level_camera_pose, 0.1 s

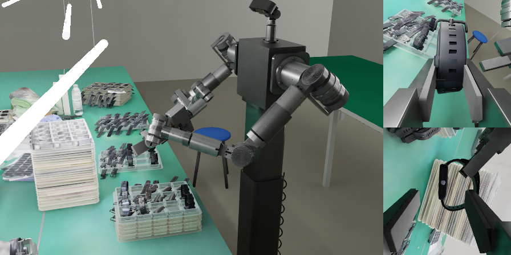R -133 688 1750, -71 45 -54, -28 -88 -37, 38. L -181 688 1685, -15 41 90, 85 -41 33, 19. Camera 903, 0 34 94, 100 0 0
R467672687429545446472412463038 L455672671485541590585459533019

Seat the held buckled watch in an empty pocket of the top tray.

R467671688429545446472412462038 L455672671485542590585459533012
